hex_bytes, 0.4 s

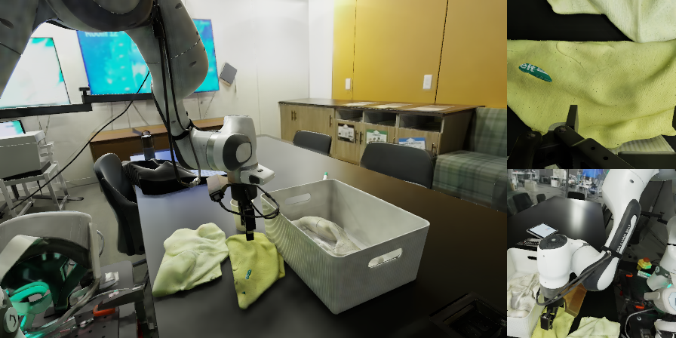R -44 431 738, -1 100 -1, -20 0 98, 88. Camera 517, -2 30 95, 100 6 0

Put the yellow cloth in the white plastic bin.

800800800800800800000
